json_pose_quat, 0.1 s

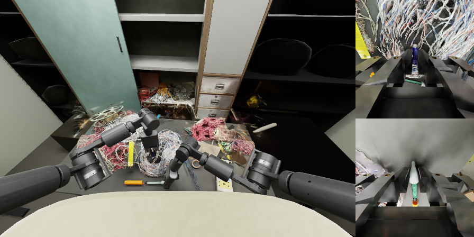R 386 73 21, 1 28 -96, -100 2 0, 18. L 541 161 89, -1 2 -100, 22 -97 -2, 9. Base. Camera 115 -1 800, 73 0 -68, 0 -100 0
{"right": {"position": [0.386, 0.073, 0.021], "rotation": [0.101, -0.693, 0.707, 0.096], "gripper": 0.018}, "left": {"position": [0.541, 0.161, 0.089], "rotation": [0.010, -0.994, -0.112, 0.006], "gripper": 0.009}, "base": [0.000, 0.000, 0.000]}

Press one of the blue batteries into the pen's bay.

{"right": {"rotation": [0.102, -0.693, 0.707, 0.097], "gripper": 0.000}, "left": {"position": [0.523, 0.155, 0.084], "rotation": [0.014, -0.984, -0.180, 0.005], "gripper": 0.005}}
